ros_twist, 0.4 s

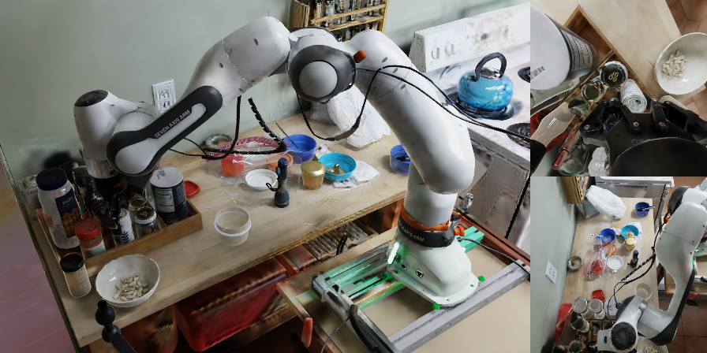R 410 600 89, 0 0 -100, -76 65 0, 52. Camera -549 781 915, 68 -42 -60, -53 -85 0

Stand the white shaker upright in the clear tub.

twist: {linear: {x: 0.002, y: -0.001, z: 0.000}, angular: {x: -0.02, y: 0.01, z: 0.00}}
gripper: {position: 0.012}
